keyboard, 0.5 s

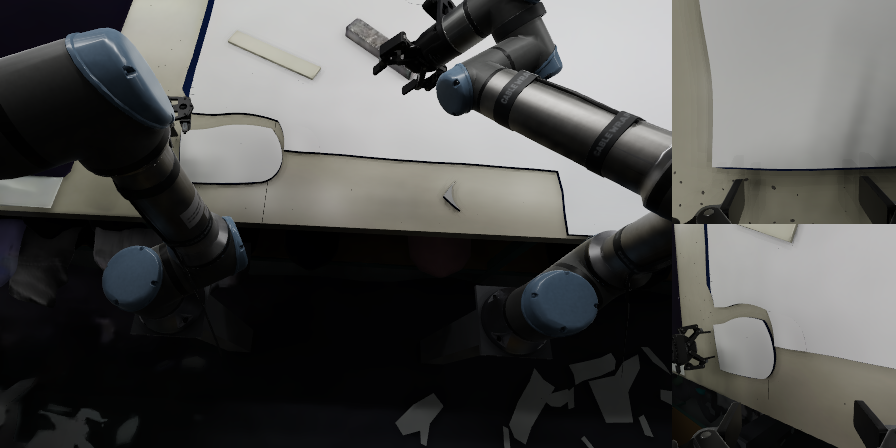R 128 683 624, -61 79 3, 79 62 -4, 88. L -421 937 609, 0 100 0, 13 0 -99, 87. Camera 955, 2 92 39, 100 -2 0

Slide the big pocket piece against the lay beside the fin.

L> d66 s67 q37
